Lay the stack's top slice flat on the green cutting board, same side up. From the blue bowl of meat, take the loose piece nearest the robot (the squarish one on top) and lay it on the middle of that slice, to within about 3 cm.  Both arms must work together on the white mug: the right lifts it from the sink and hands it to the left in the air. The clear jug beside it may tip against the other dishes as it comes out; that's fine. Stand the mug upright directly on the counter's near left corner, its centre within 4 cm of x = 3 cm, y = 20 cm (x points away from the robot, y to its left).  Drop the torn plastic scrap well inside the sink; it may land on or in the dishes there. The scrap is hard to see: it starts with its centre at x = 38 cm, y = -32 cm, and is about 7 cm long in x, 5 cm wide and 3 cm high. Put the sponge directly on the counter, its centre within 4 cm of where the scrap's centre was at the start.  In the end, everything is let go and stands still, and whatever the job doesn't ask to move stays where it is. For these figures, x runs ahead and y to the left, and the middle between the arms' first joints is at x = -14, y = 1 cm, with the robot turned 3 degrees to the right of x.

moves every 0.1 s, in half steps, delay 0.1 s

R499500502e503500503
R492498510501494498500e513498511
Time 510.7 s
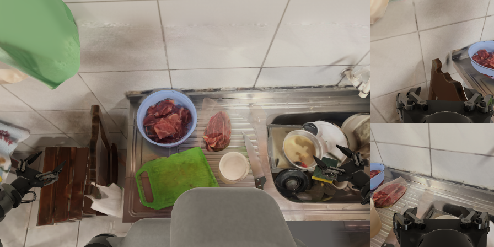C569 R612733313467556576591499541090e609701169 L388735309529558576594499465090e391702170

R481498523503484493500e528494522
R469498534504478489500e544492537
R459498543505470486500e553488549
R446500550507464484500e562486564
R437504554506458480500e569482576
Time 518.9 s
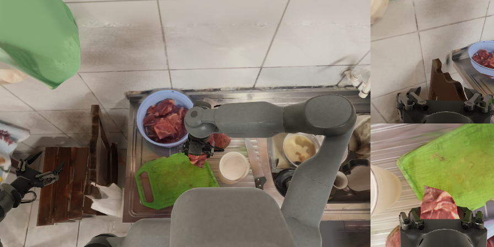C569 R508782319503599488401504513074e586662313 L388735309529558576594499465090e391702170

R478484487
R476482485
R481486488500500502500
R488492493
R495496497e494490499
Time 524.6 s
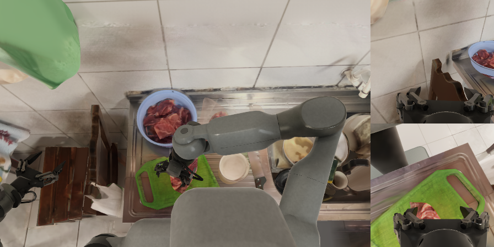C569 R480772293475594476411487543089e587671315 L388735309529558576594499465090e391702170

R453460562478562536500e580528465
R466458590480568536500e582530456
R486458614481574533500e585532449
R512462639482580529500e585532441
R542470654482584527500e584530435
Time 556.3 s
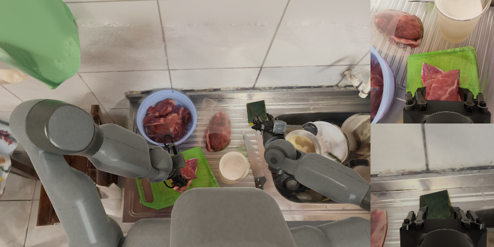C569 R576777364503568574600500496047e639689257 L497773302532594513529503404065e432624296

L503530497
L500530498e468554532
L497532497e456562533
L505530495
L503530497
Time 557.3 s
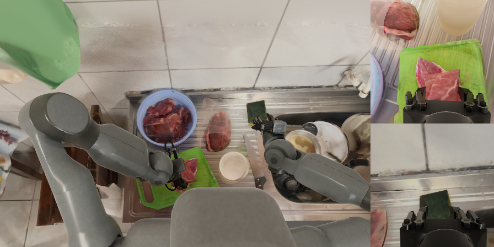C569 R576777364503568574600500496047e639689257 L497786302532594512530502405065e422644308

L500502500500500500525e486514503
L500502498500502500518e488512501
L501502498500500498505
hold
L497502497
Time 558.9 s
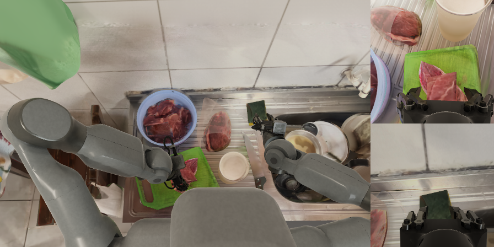C569 R576777364503568574600500496047e639689257 L497776302532594512530502405089e416639302

L502470501
L502470500e507464478
L502468501e511460475
L499470502
L499470502
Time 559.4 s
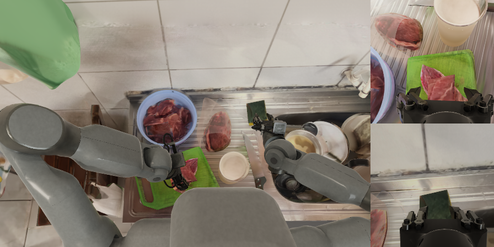C569 R576777364503568574600500496047e639689257 L497768302532594512530502405089e415632297

L502476501
L502476501e509470477
L502472500e512464473
L499476502
L498488500
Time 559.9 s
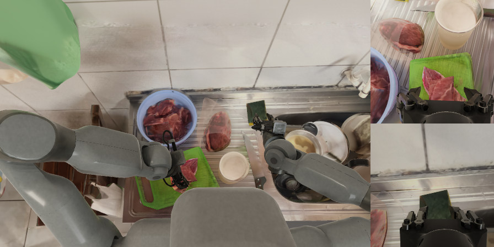C569 R576777364503568574600500496047e639689257 L497762302533594512530502405089e416626291

L500496500
hold
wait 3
R508500498e502498491
R529498493e507494470
R564498483500502498500e513488440
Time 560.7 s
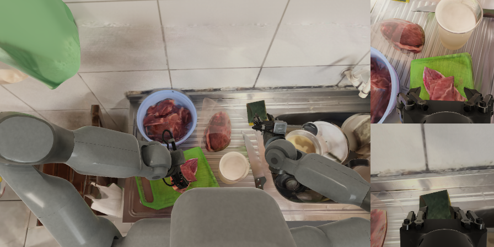C569 R577777363502568574600500497047e639688254 L497761302533594512530502405089e415625290

R598498471499504496500e516482408
R623500455497504495500e512478382
R644504432492508494500e505474361
R659508408490510494500e491472346
R655506390489512496500e476474337
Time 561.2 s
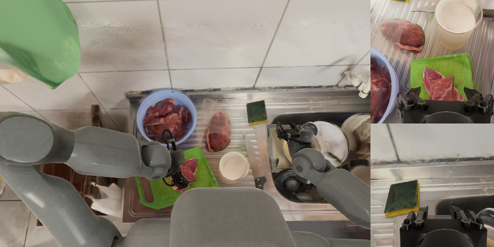C569 R601777352504570571600497497047e641684229 L497761302533594512529502404089e415625290

R654512368485516497500e460474337
R638512353484516502500e444478340
R621514342482518504500e432480349
R601512343484520504500e426482367
R575512353485518506500e425486388
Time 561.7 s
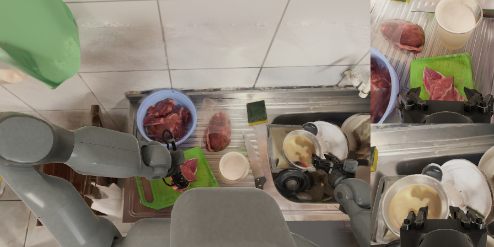C569 R632781318509580559599497489047e630678192 L497761302533594512529502404089e415625290

R552510371487516507500e430490412
R537506403491514506500e444494435
R523504439495510503500e464496461
R511502477e484498485
R503502493
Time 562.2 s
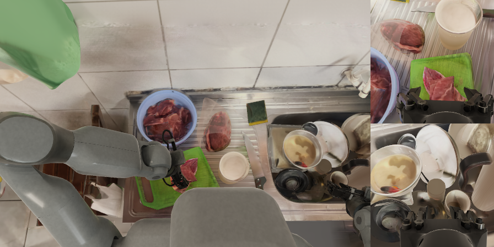C569 R641783293511585551598500479047e617676175 L497761302533594512529502404089e415625290

hold
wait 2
R507510503498494500500
R512520506494488501500
R514518505494490499500e533458544
R512518507494490499500e535448553
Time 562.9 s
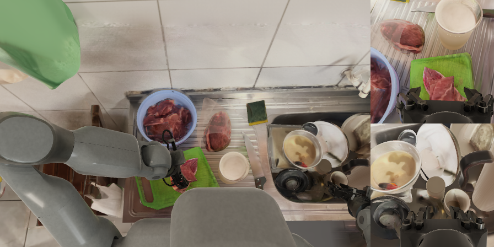C569 R643785294508586550599500483047e619675177 L497761302533594512529502404089e415625290

R511526502490486500500
R513526503492486500500
R516524507494486499500e528476551
R516524509492486500500e530472557
R515526503490486500500
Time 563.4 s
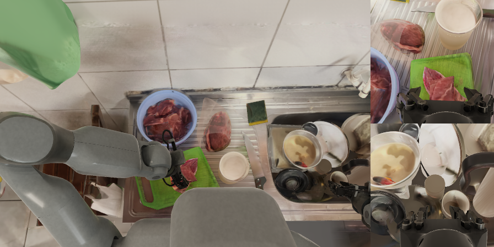C569 R646790295503589546600500495047e626667188 L497761302533594512529502404089e415625290

R512526507494488499500
R512526509494490499500
R508528508494488501500e521494546
R508520506496492501500e515488540
R504522501
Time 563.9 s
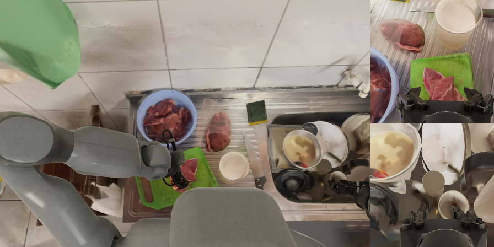C569 R648796297498591541600500505047e632666198 L497761302533594512529502404089e415625290

R499526504
R499532506
R499524504
R497522507
R500526508
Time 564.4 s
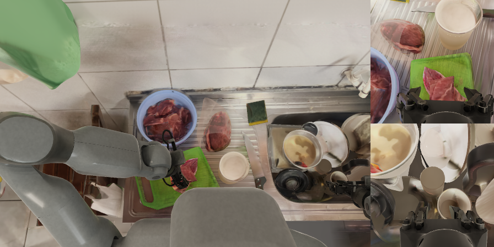C569 R649802298498592540600500506046e634667204 L497761302533594512529502404089e415625290

R500528508
R499520506
R497514505
R499506502500498500460
R500502502500498500460
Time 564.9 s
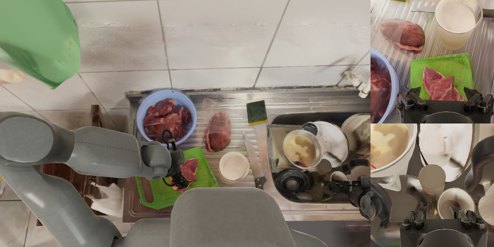C569 R649807299497592540600500506040e636669207 L497761302533594512529502404089e415625290

R500500502500500500466
R500500502500500500485
hold
hold
hold
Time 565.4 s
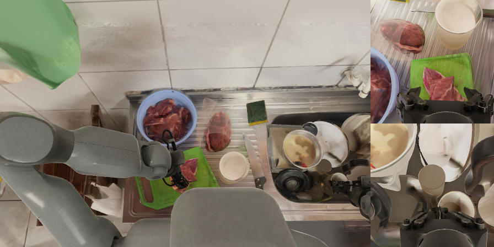C569 R649807299497592540600500506004e636669207 L497761302533594512529502404089e415625290

R498490499
R495478495
R499468494
R501470496
R500472498
R498470499e491478490
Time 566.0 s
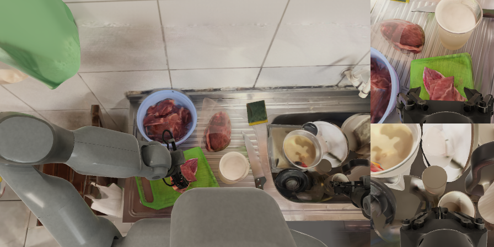C569 R648802297497592539600501506004e634667204 L497761302533594512529502404089e415625290

R496466499e489474490
R493468497
R495468497
R495468497
R498470499
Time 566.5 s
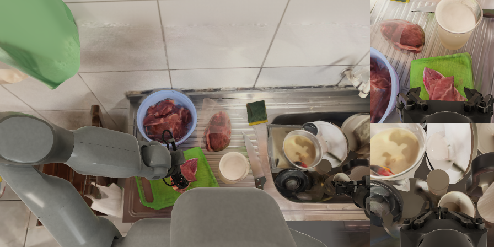C569 R645795296497592539600501507004e632662201 L497761302533594512529502404089e415625290

R498472499
R496470501e489470498
R494468501e490466500
R495468497
R495468497
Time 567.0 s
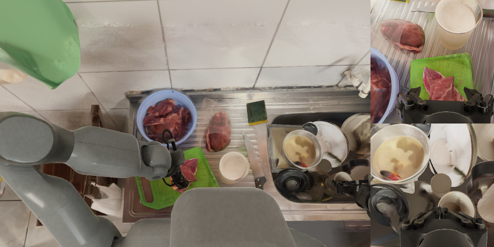C569 R643789296497592540600501507004e629657199 L497761302533594512529502404089e415625290

R494468499
R494468499e485468499
R494468499e486462503
R495470497
R493468497
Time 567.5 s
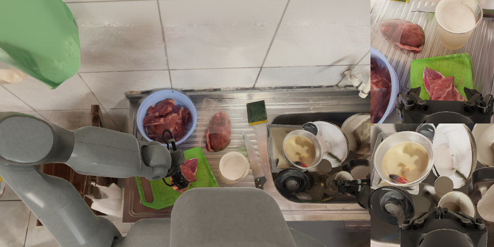C569 R641782295497592540600501507004e626651198 L497761302533594512529502404089e415625290

R494466499
R494468499e482462504
R496468499e482456510
R499478494
R500476498
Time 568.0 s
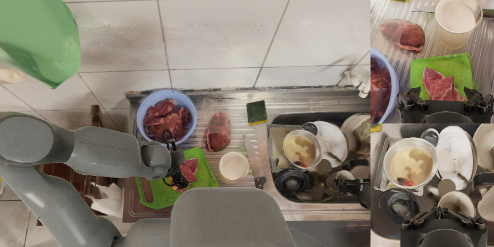C569 R638775295497592540600501507004e623644197 L497761302533594512529502404089e415625290

R494472499
R494468501e479462507
R498478500e483460516
R505492497
R503498497
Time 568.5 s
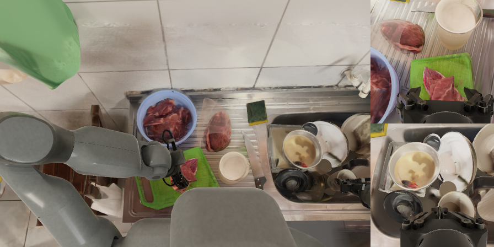C569 R637770295497592540600501506004e619639198 L497761302533594512529502404089e415625290

R503496503
R503496503
R503496503
R502496501
hold
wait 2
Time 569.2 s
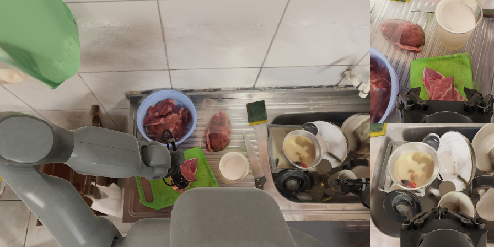C569 R637770295497592540600500506004e619638198 L497761302533594512529502404089e415625290

hold
R492496508500498500497e500500500
R469484528505488503497e502504501
R440470551510474506497e507506504
R409454568512462509497e512512507
R384438574513452511497e514514509
R364424571515442511497e517518510
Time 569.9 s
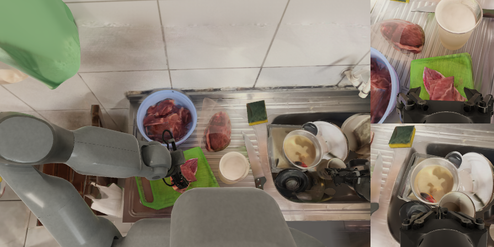C569 R622762305483589543596505527004e621639199 L497761302533594512529502404089e415625290

R355416554514436509497e519520512
R353414532512432506497e520520514
R360414508511430502497e520522516
R374418486508430498497e520524516
R394424467505432495497e520524516
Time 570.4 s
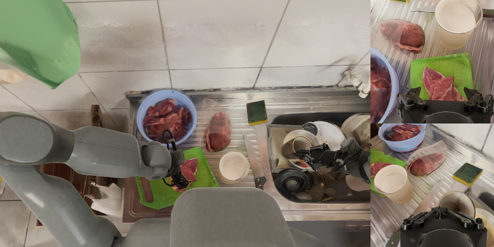C569 R586741312455583531563505577004e625644202 L497761302533594512529502404089e415625290

R418434455504436491497e518522516
R441444450503442487496e518522514
R462454449502450483496e516520515
R479462454502458483496e513518511
R491472461501466485496e511514510
